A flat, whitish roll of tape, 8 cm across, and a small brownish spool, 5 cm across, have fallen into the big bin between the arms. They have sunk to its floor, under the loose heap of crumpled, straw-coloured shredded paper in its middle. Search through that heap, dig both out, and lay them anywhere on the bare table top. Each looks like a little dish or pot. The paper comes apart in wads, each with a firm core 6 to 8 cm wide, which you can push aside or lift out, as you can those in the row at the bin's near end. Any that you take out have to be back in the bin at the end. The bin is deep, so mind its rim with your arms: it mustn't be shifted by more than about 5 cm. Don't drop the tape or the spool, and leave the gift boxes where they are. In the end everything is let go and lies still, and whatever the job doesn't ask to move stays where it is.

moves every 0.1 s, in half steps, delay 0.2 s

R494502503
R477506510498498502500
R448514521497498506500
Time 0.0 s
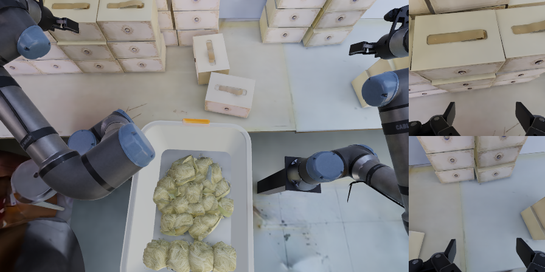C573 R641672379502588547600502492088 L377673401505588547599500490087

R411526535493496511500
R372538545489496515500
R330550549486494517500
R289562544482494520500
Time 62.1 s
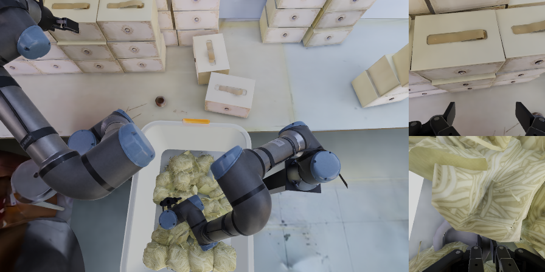C573 R466830236500600500596500528015 L377673401505588547599500490087

R500500500
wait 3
R504488500
R508478499
R510474499
R510464499
R510460499
R510454499
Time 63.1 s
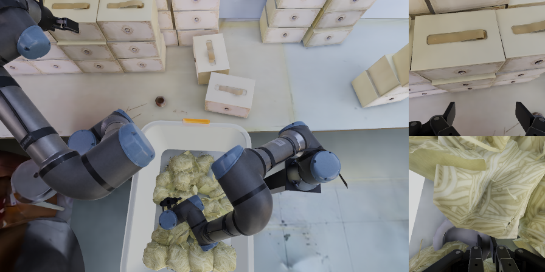C573 R467828236500600500596500528015 L377673401505588547599500490087

R508460499
R506458499
R506458499
R506454499
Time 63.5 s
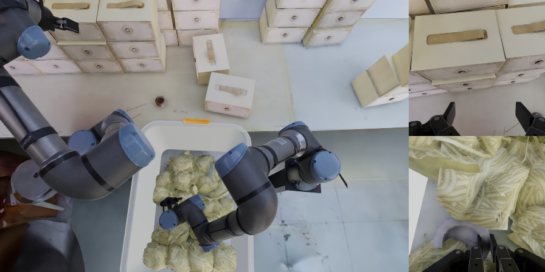C573 R468823236500600500596500528015 L377673401505588547599500490087

R506454499
R504452500
R504452500
R504450500
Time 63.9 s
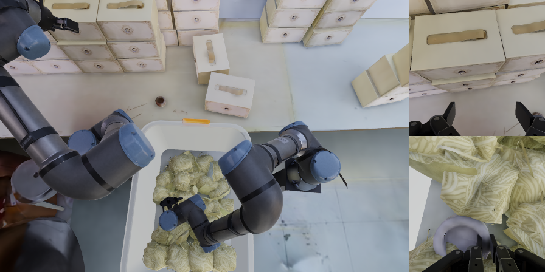C573 R468818236500600500596500528015 L377673401505588547599500490087

R504450500
R504460500
R504472500
R502482500
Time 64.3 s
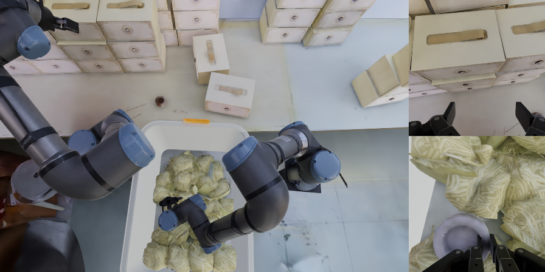C573 R469813236500600500596500528015 L377673401505588547599500490087

R502490500
R502494500
R502496500
hold
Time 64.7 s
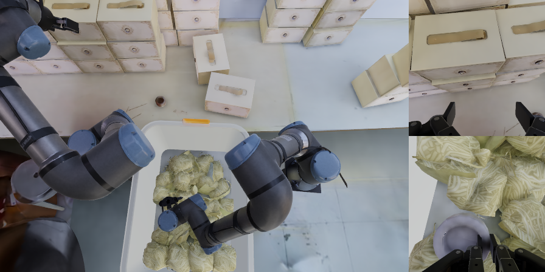C573 R469811236500600500596500528015 L377673401505588547599500490087

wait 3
R495486513
R486446546
R477386599
R475320661
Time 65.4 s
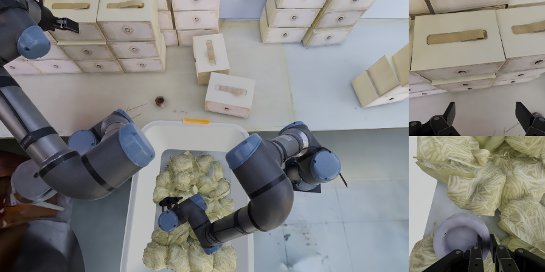C573 R469808238500600500596500528015 L377673401505588547599500490087

R482340644
R496296689
R502346646
R525302693
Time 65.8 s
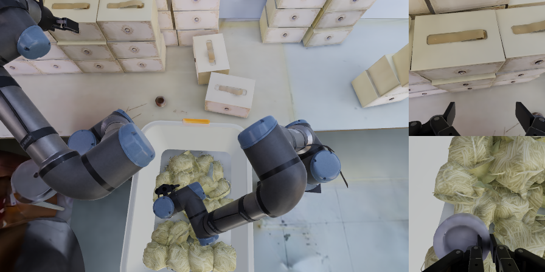C573 R466791253500600500596500528015 L377673401505588547599500490087

R524348648
R555306694
R549352650
R582318687
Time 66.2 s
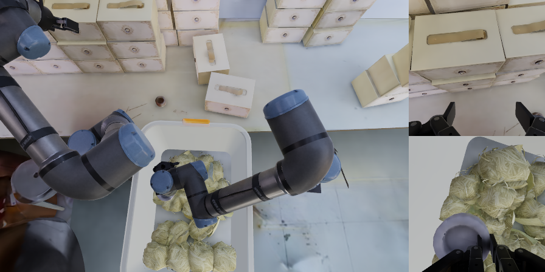C573 R468769273500600500596500528015 L377673401505588547599500490087

R568362642
R598338667
R619332671
R602368637
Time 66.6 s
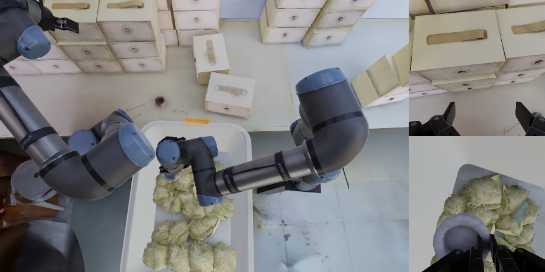C573 R478747295500600500596500528015 L377673401505588547599500490087

R607378626
R588408596
R563438566
R540462542
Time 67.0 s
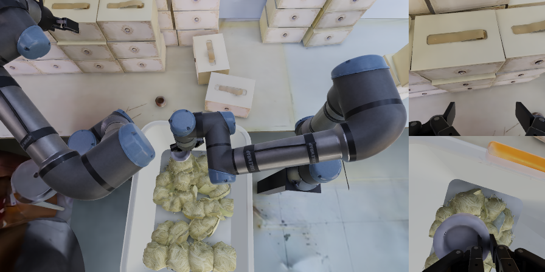C573 R490732311500600500596500528015 L377673401505588547599500490087

R522480522
R511490511
R507496505
R502498504
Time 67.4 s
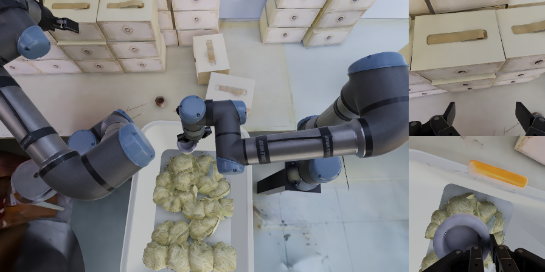C573 R494728314500600500596500528015 L377673401505588547599500490087

hold
hold
hold
hold
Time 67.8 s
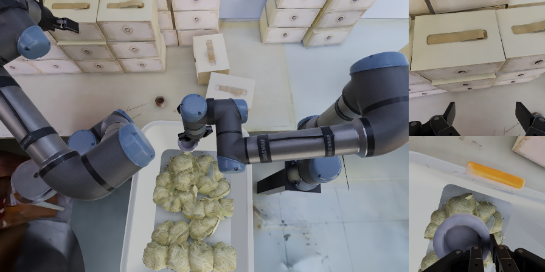C573 R494728315500600500596500528015 L377673401505588547599500490087

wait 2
R492500521
R478494581
R467486662
R465484736
R474486705
R487488720
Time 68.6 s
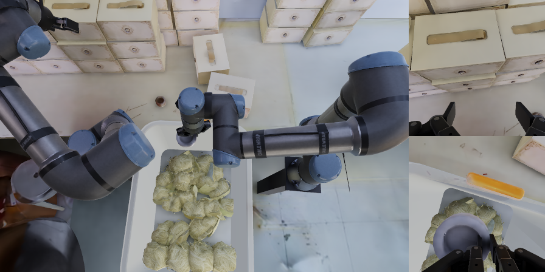C573 R491727330500600500596500528015 L377673401505588547599500490087

R498492685
R503494636
R505496590
R505498550
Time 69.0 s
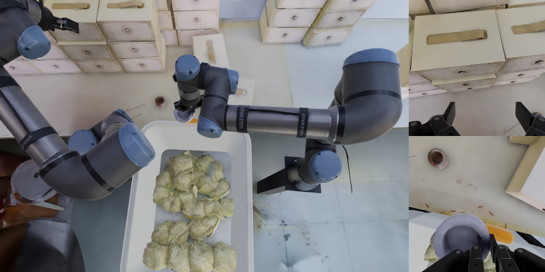C573 R489726351500600500596500528015 L377673401505588547599500490087

R502498524
R501500510
hold
R499500494
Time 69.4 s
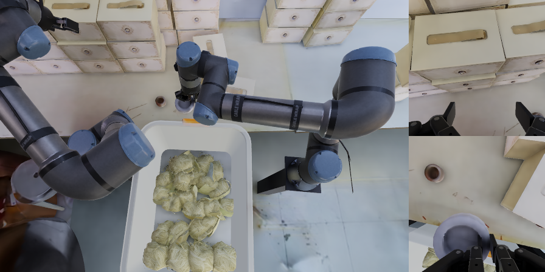C573 R490726358500600500596500528015 L377673401505588547599500490087

R499500490
R499500490
R499500490
R501500492
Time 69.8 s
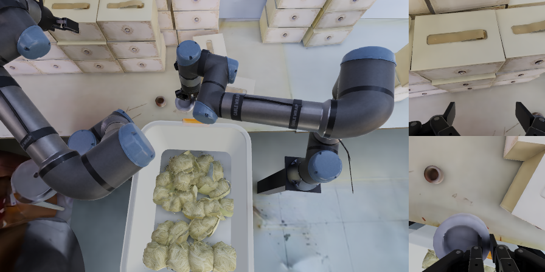C573 R490726358500600500596500528015 L377673401505588547599500490087

R502500496
hold
hold
hold
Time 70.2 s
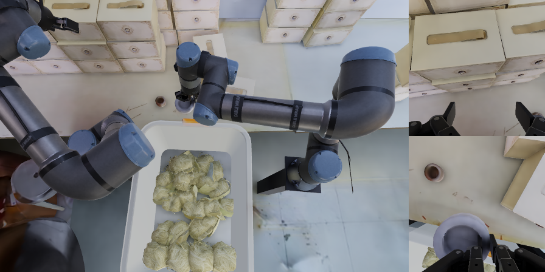C573 R490726357501600500596500528015 L377673401505588547599500490087

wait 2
R487522513
R459578536
R428656565
R408726589
R425696578
R433712579
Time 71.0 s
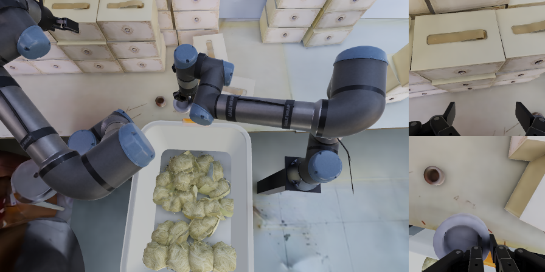C573 R484737362500600500596500528015 L377673401505588547599500490087

R452678565
R468632545
R481586530
R489548515
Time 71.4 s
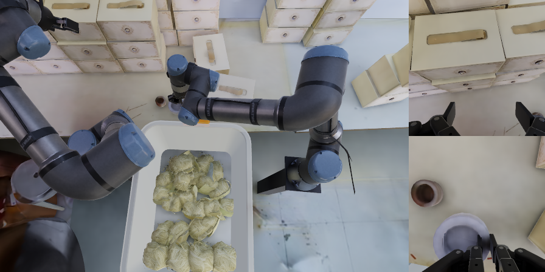C573 R476762371500600500596500528015 L377673401505588547599500490087

R495524509
R496512504
R498506502
hold
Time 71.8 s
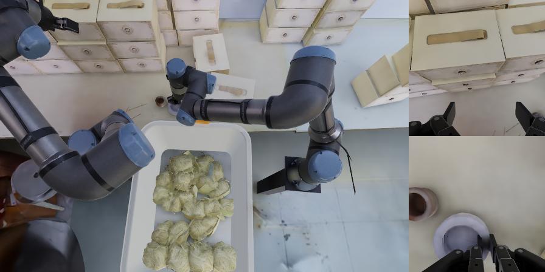C573 R475766373500600500596500528015 L377673401505588547599500490087

hold
hold
hold
hold
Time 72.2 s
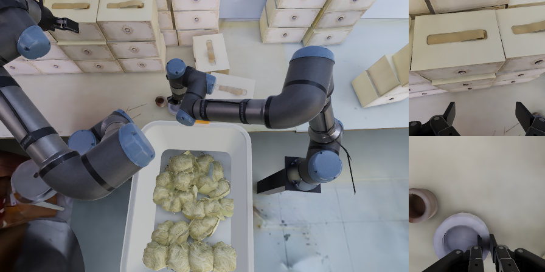C573 R475767373500600500596500528015 L377673401505588547599500490087

R500506500
R500514500
R500522500
R502528500
R502524500500500500535
R504518500500500500535
R504512500500500500535
R504508498500500500535
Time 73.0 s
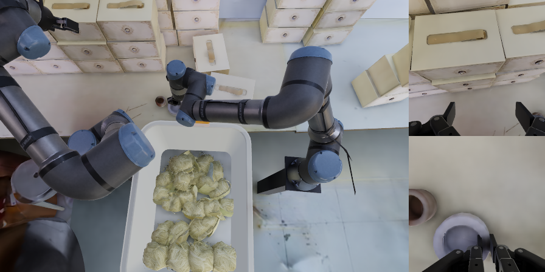C573 R475769373500600500596500528015 L377673401505588547599500490087

R502504498500500500532
R502504498500500500517
hold
hold
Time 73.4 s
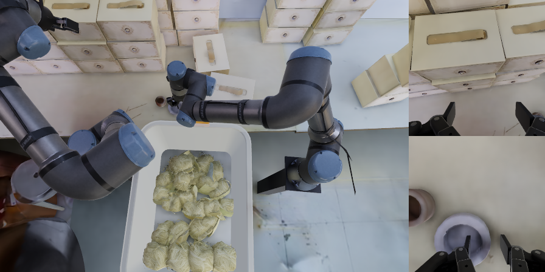C573 R475770373500600500596500528050 L377673401505588547599500490087

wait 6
R500488500
R500476500
R500470502
R498458502
R498452502
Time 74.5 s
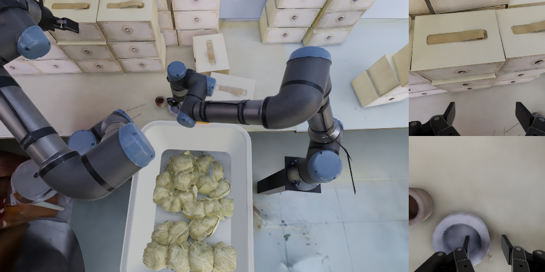C573 R476770373500600500596500528050 L377673401505588547599500490087

R498448502
R498454502
R498452502500500500538
R498450502500500500538
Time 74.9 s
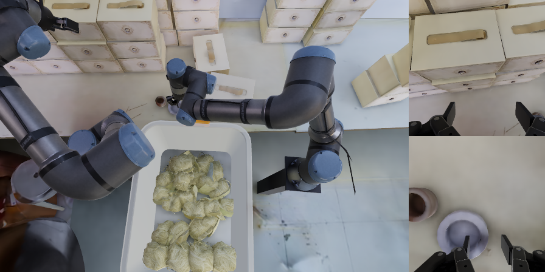C573 R476764373500600500596500528050 L377673401505588547599500490087

R498448502500500500538
R498446502500500500538
R498444502500500502530
R498444502500500502516
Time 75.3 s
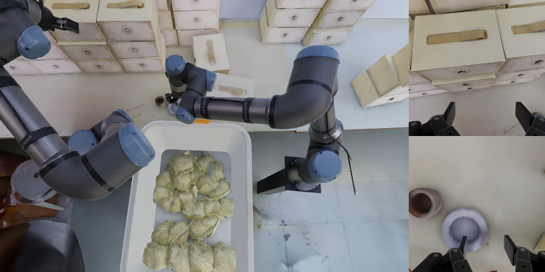C573 R475759373501600500596499528079 L377673401505588547599500490087

R498444502
R498444502
R498444502
R500454502
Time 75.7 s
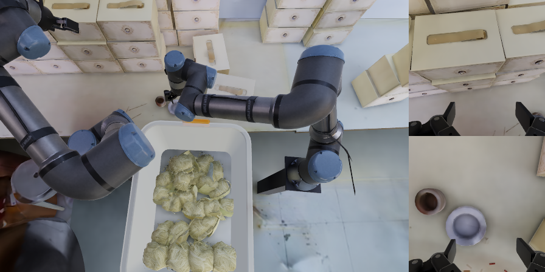C573 R475754373501600500596499528088 L377673401505588547599500490087

R500464502
R500476502
R500484502
R498488502
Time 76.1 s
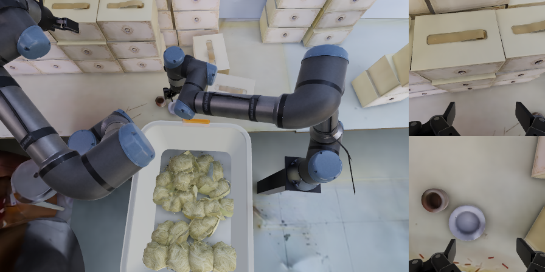C573 R475749373501600500596500528088 L377673401505588547599500490087

R498492502
R498494502
R500496502
hold
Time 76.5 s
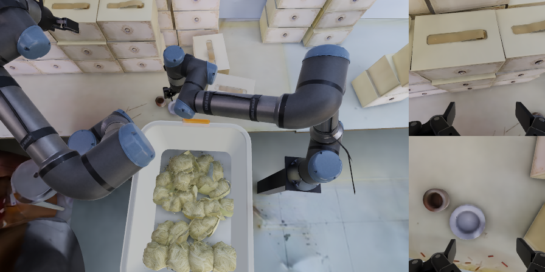C573 R475748373500600500596500528088 L377673401505588547599500490087

hold
hold
hold
hold
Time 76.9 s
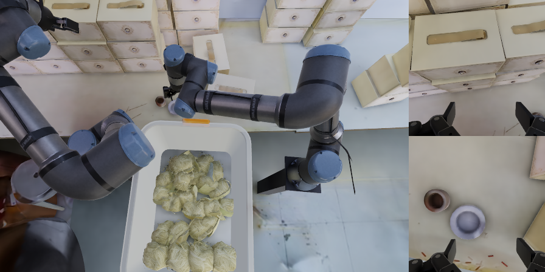C573 R475748373500600500596500528088 L377673401505588547599500490087

hold
hold
hold
hold
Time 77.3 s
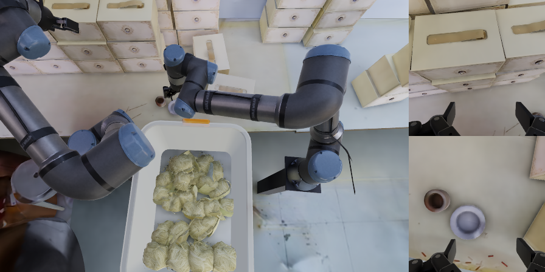C573 R475748373500600500596500528088 L377673401505588547599500490087

hold
hold
hold
hold
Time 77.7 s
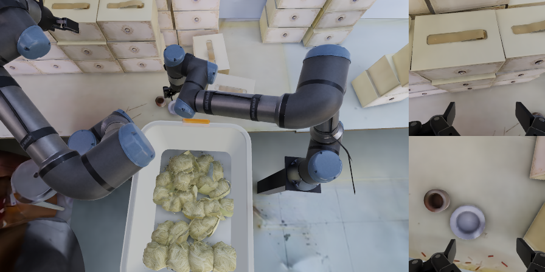C573 R475748373500600500596500528088 L377673401505588547599500490087

hold
hold
hold
hold
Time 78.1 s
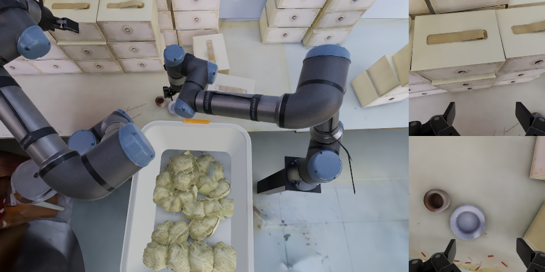C573 R475748373500600500596500528088 L377673401505588547599500490087

done
